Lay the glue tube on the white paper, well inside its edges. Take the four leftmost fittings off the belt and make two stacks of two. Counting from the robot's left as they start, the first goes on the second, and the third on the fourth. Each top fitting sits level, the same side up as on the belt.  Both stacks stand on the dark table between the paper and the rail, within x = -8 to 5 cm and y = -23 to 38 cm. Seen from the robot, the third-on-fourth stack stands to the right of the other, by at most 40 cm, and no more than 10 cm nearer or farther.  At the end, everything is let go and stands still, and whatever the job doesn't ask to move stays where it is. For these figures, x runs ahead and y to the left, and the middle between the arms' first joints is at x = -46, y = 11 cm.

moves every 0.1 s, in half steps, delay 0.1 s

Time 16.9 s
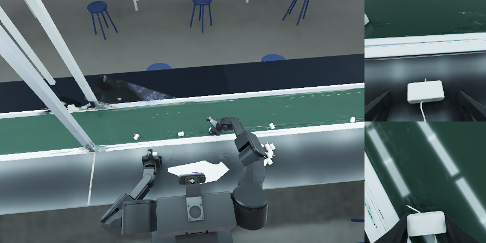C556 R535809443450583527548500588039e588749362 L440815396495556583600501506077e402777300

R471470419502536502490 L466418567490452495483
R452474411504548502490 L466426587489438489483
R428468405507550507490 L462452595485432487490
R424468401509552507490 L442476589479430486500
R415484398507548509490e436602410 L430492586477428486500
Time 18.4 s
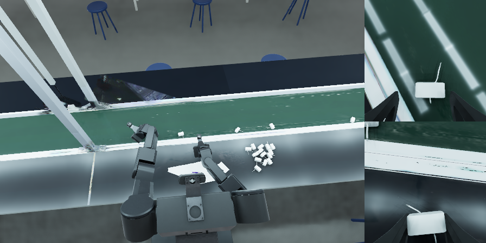C556 R516813407487581557598500522039e575787324 L409810429447581524543501591058e431763349

R499510494 L507496507
R499508494 L507496507
R498506496 L505494506
L503494506
L502494504
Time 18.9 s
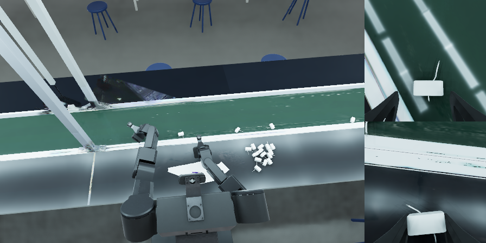C556 R516815406487582556598500522039e574787324 L410810430448582524543501590058e431763349

hold
hold
hold
L496510504
L491520507
L492528505498500498500
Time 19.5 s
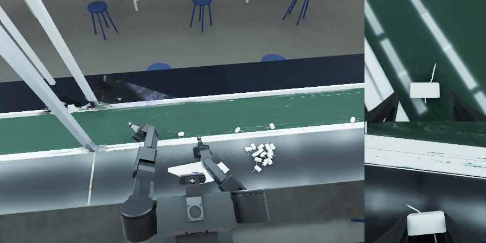C556 R516815406487582556598500522039e574787324 L409810431447581525543500590058e432763350

L490530503
L492524499
L494516495
R500500500500500500516 L498508498498500500469
R500500500500500500516 L500502500500500500469
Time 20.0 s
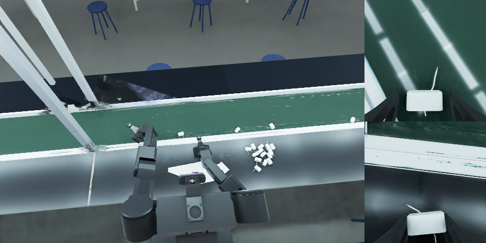C556 R516815406487582556598500522041e574787324 L408815432448582525544501590046e433762351

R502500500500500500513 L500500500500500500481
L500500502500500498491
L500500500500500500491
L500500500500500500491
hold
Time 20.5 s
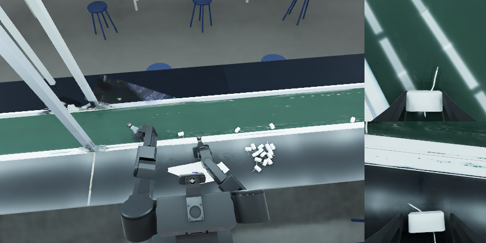C556 R516815406487582556598500522053e574787324 L408815432448582525544500590037e433762351

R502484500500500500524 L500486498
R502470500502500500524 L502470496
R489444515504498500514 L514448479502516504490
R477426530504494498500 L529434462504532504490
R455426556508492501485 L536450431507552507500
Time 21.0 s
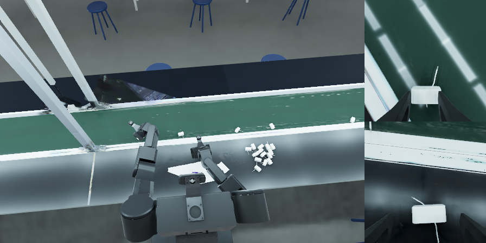C556 R516812404487584553597501522077e574787325 L413808430453584526549500587028e430763348

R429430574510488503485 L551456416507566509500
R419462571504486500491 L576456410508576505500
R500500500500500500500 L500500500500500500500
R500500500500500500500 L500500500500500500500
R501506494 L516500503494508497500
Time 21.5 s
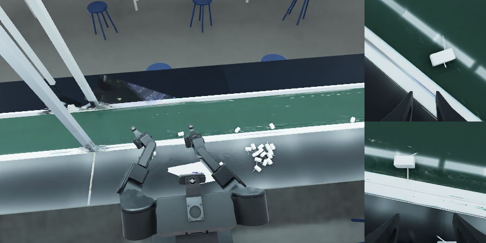C556 R504801413481581555596503529060e566782338 L418804420461584537570501571025e414771332

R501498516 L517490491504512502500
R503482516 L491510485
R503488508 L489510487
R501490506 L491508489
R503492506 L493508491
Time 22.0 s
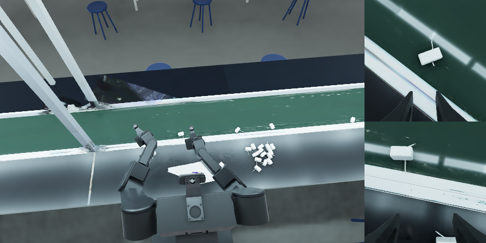C556 R504803415482582554596502529060e567783336 L421802420463583541574500567025e415770333

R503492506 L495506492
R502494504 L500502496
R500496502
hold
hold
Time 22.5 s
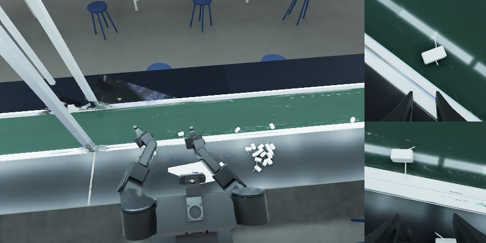C556 R504802415482582555596501529060e566782338 L420803419462583541574501567025e415770333

hold
R489496511 L497496510500494500534
R478494520500496500500 L496492520500488500534
R463494537500494498500 L497490534500478500521
R446496543498492498500 L502482546502470500500
R436504549496490500500 L505490553502470498500
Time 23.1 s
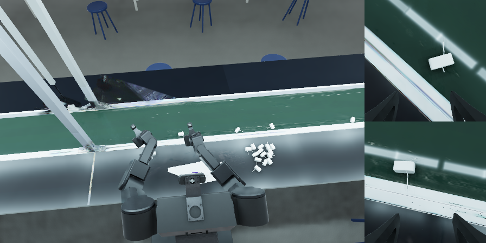C556 R501799421481581556595500532060e564780342 L418803420457583536566502575059e417769336

R437510555496492498500 L493504552502468498500
R449528552496494498500 L485526533498470498500
R454542544496494498500 L490540517494476495500
R476556526494498495500 L495542508495486494500
R489558513492500497500 L495534506496492496500
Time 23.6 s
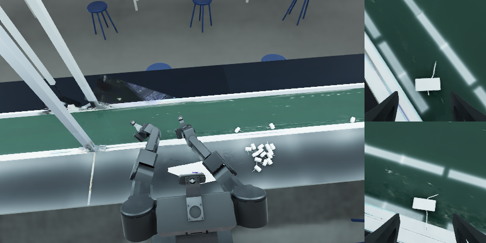C556 R488802435477580556592499538060e553773352 L415807429449581527548501588059e430765347

R494544503494500497500 L499520506
R494530501e497490510 L507512507
R490512499e499490510 L513504507
R498504500 L511498507
R504506500 L511496509
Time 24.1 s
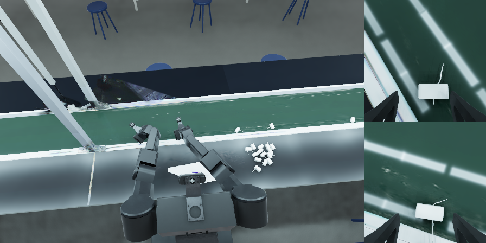C556 R486807435477581553592500539060e551771354 L413810429448581526546502589059e432765348

R504508498 L511496509
R504506498 L511496509
R504506498 L513496507
R502506498 L509496507
R502506498 L504500502
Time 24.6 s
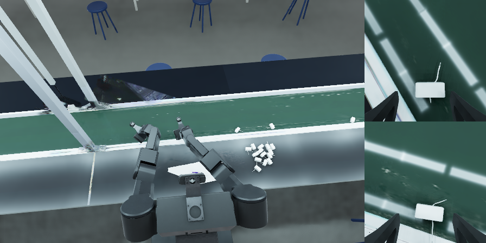C556 R486808435477581553592500539060e551771354 L414809430449582526547501589059e432764348

R502506498 L502500500
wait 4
R502510502 L500510504500500500496
R503518506 L497518510
R503526506 L497524508
R501526506498502500500 L494524503
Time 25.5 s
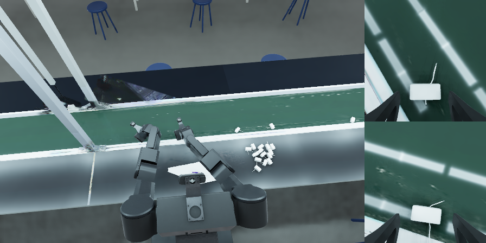C556 R487810436478581554592499539060e551771354 L414811432449582527547500588055e434764349

R499524506 L492524501
R492518505 L492524499
R486508503 L496516500
R486500505e495488514 L498512500
R486494505e499488512 L498506502
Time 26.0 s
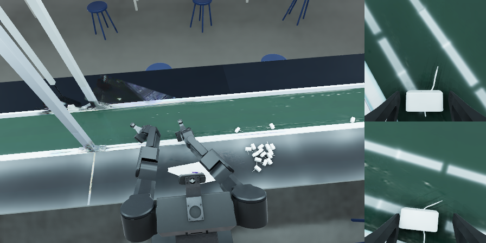C556 R488816437479582553593499537060e550770355 L413816432449582526546501589055e435763350

R495492506
R500496504500500502465 L500500500500500498470
R500496502500500502465 L502500500500500498470
R500496502500500500478 L500498500500500500483
R498496502500500500487 L500498500500500500489
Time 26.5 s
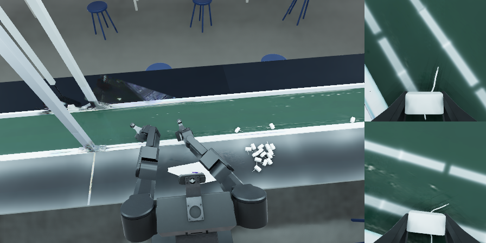C556 R486816437478582553592500538039e550769356 L412816432449582526546501589037e435763351

R498496502500500502487 L500498502502500500489
R500496504500500500487 L498498502500500500489
R502496502
R500496502
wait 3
R500484498 L500484498
R502470496 L500470496500502500490
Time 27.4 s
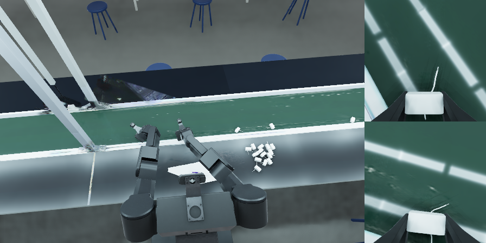C556 R486815437479582553593500538039e551769356 L413816432450583525546501589037e434763350

R514448479 L514450479504518504490
R536438461 L520436458505528506490
R564446439506500503490 L531454426505548506490
R572472416 L549460420508564505490
R568480406 L564458415510572505490
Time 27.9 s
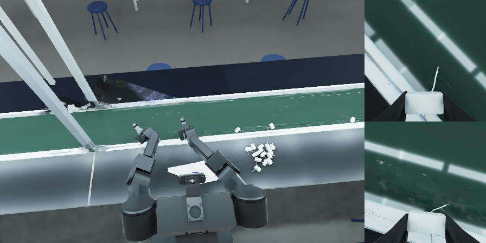C556 R496803427479583552593501537039e562773350 L420806422460584536568501573037e421769337

R566472411506498501490 L575462404508574503490
R566476411506498501490 L577474396506572501490
R570488410 L575484398504570498490
R569506418 L570496414504556500490
R567516428 L561508421504544502490
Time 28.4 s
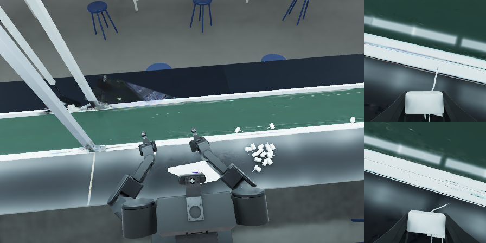C556 R510801408478582553592500538039e579780337 L435801403485583554596499528037e404773316

R537524467 L542526459500528500490
R512530503 L515538491498514500490
R501528516 L495532506
R503520514 L492530501
R497506508 L496516500
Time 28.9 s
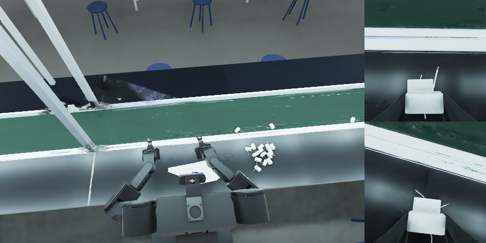C556 R517808402479582553592499538039e586781329 L442806397494582557599499511037e401774309

R494500503 L496512496
R494498503 L500508496
R494498503 L500506496
R494498503 L500508496
R494498501 L500506496
R496496502 L500506496
R498498502 L500504496
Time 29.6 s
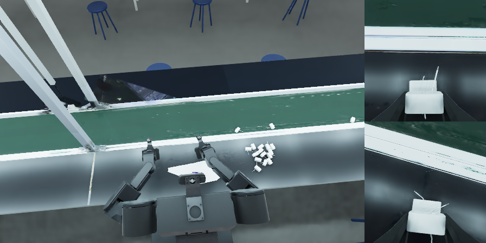C556 R517808403479582553593499538039e586781329 L441807398494582557599500511037e401774309

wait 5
R497504506 L499506506
R493508513500502500490 L499510512500498500490
R495510514 L499518512
R495510512 L501518510
R501510506 L501512508
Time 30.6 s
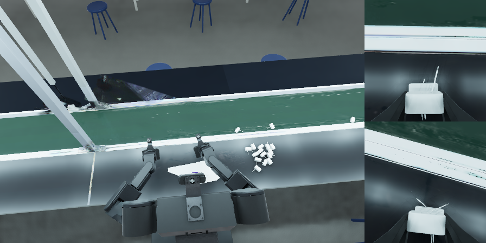C556 R515809405479582554593500537039e584782330 L441810399493582556599500511037e402775310

R500506504 L499506508
L501502506
L502500504
hold
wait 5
R500500498500500500516 L500500502500498500517
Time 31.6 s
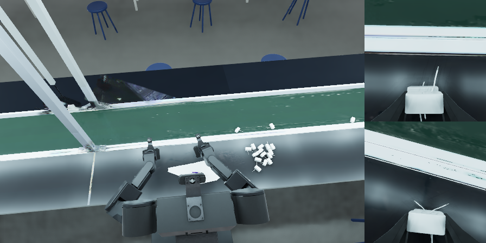C556 R515810406479582553593499537039e583782330 L441811400493582556599500512037e403775310

R500500498500500500516 L500500502500498500517
R500500500500500500513 L500498502500500500513
L498496500
L498496502
L498496502
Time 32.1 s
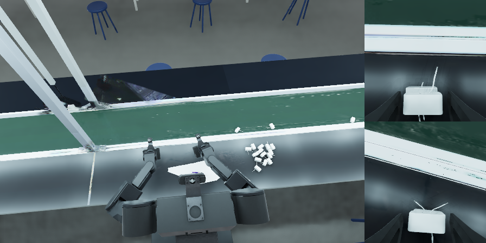C556 R515810406479582553593499537053e583782330 L441812400493583556599500512052e403775310

L498496500
R503488494500500500540 L499484494502500500540
R505474488500500500540 L501472490502500500540
R508452483502500500532 L506452480502502500533
R512438479502500500513 L502438476502502502513
R514430479504500500505 L502428476504502500505
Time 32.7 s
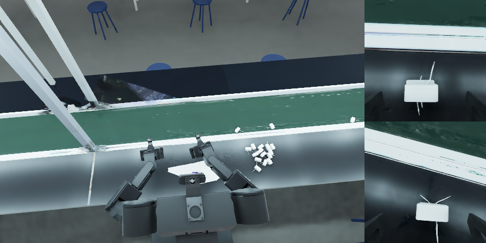C556 R514806402478583551593501537097e584781330 L442807397493584555599499513096e402775310

R521430484506500499500 L508428479506504501500
R523442488 L508444479
R521452492 L508456483
R518474498 L505478488
R518486504e519486508 L504488496
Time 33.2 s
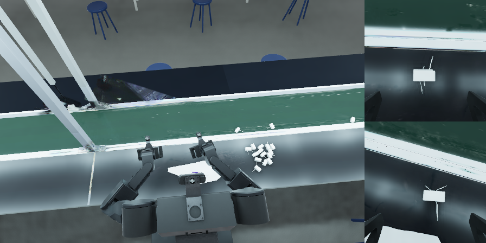C556 R515793398477582552592502539099e586780332 L442793393494582556599499513098e398771311

R518496504e520488506 L500498496e492492505
R518496504
R508502497
R508502497 L502500496
R508504499 L502502496
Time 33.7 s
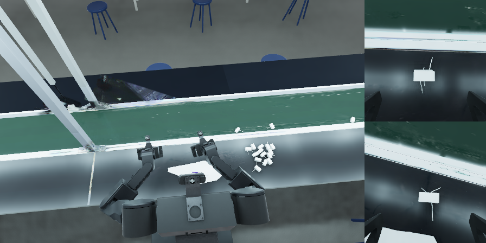C556 R517791399478582554593501537099e587779332 L442793393493582557599500513098e397770311

R506504499 L500502496
hold
hold
hold
hold
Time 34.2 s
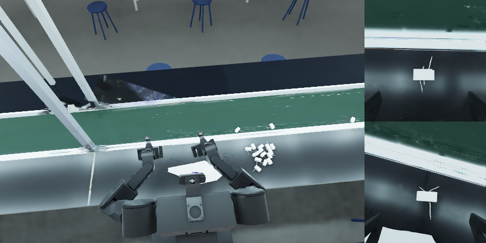C556 R518792399479582554593500537099e588778332 L442793392493582557599500512098e397770311

hold
hold
hold
hold
hold
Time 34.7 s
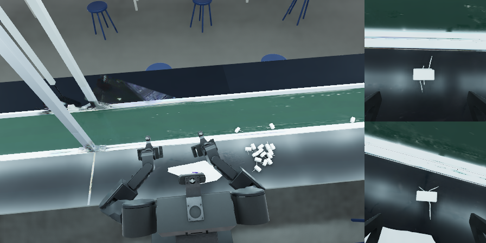C556 R518792399479582554593500537099e588778332 L442793392493582557599500512098e397770311

hold
hold
hold
hold
hold
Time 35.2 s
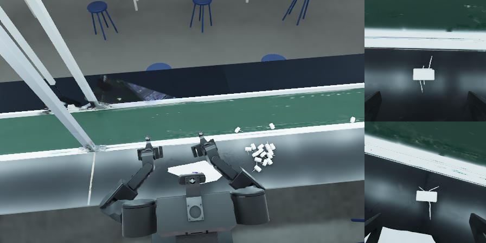C556 R518792399479582554593500537099e588778332 L442793392493582556599500512098e397770311

done
